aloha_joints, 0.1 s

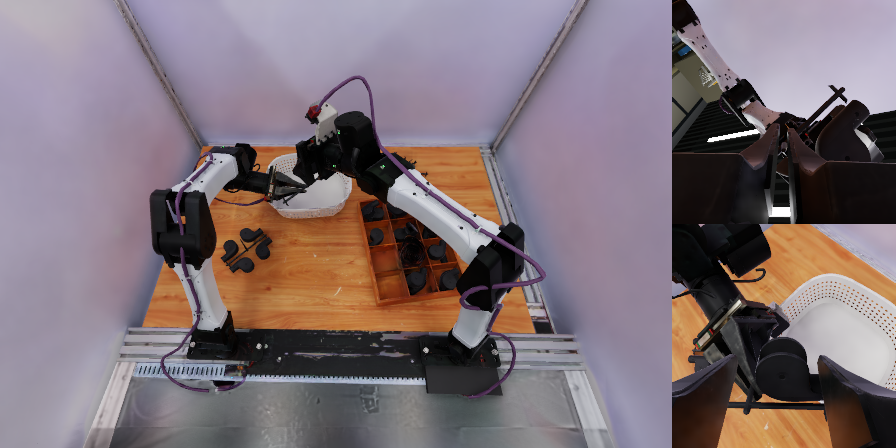R joints 43 105 101 -16 -11 5, 384 93 309, 55 76 -34, 77 -62 -14, 66. L joints -4 116 93 -68 78 -63, 356 109 244, -7 -98 -21, 90 -15 41, 4. Camera -110 -2 853, 51 3 -86, 2 -100 -2
[-0.063, 2.027, 1.620, -1.186, 1.360, -1.105, 0.04, 0.743, 1.836, 1.770, -0.279, -0.192, 0.081, 0.74]

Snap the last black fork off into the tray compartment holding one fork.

[-0.063, 2.027, 1.620, -1.186, 1.360, -1.105, 0.00, 0.746, 1.827, 1.768, -0.282, -0.186, 0.084, 0.75]
